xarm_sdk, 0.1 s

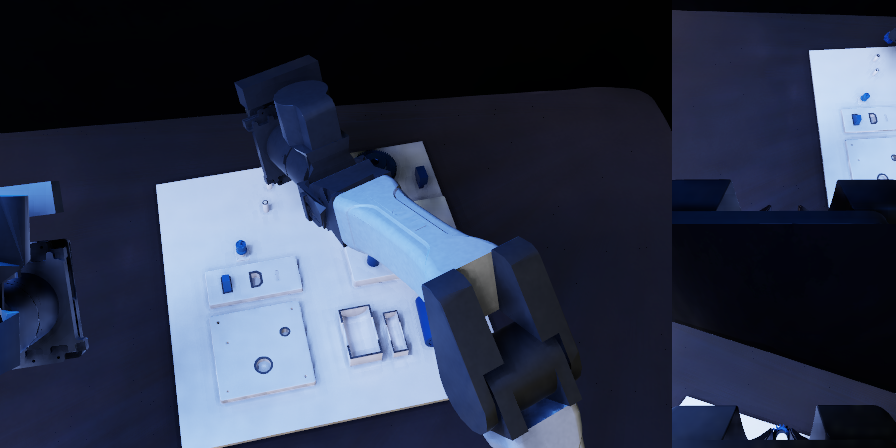R 639 -7 86, 86 32 -39, 35 -94 0, 13. L 346 210 190, 63 1 -78, 2 -100 0, 23. Camera -3 3 823, 57 -9 -82, -15 -99 0
right.set_servo_cartesian([639.1, -6.9, 85.8, 179.9, -67.0, 20.7])
right.set_gripper_position(144)
left.set_servo_cartesian([346.2, 210.2, 189.8, -179.9, -38.9, 1.0])
left.set_gripper_position(260)

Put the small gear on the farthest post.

right.set_servo_cartesian([630.3, -5.9, 63.6, 179.8, -64.2, 20.8])
right.set_gripper_position(0)
left.set_servo_cartesian([346.4, 210.4, 189.5, -179.9, -39.0, 0.9])
left.set_gripper_position(261)
